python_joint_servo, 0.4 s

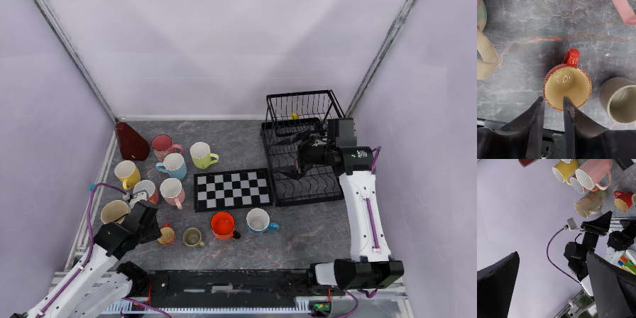R joints 1 83 97 -66 -44 77, 305 -151 359, 42 72 -56, -66 -18 -73, 73. L joints -29 45 39 -59 -18 -42, 160 249 109, 50 6 -86, 27 -96 9, 20. Camera -94 -40 981, 53 0 -85, 0 -100 0
right.servo_j([0.023, 1.447, 1.694, -1.150, -0.774, 1.350])
right.gripper.move(0.073)
left.servo_j([-0.513, 0.785, 0.686, -1.022, -0.315, -0.738])
left.gripper.move(0.020)

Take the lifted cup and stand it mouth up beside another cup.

left.servo_j([-0.646, 0.842, 0.925, -1.257, -0.363, -0.859])
